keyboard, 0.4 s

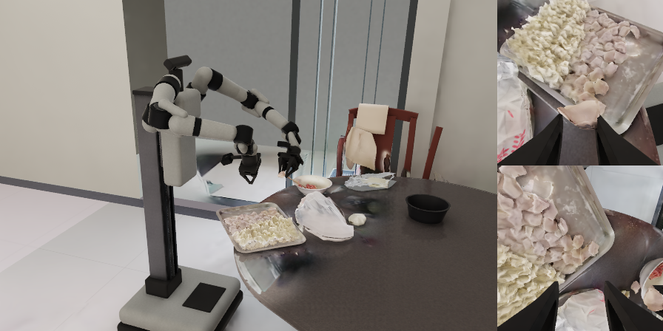R 12 632 1586, 9 92 39, 23 -40 89, 38. L 145 665 1710, -40 61 -69, -82 10 57, 28. Camera 820, 0 34 94, 100 0 0

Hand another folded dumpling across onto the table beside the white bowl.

R> a16 f10 s8 k3 q3 j1 L> d4 f2 w3 i3 e2 l3 x1
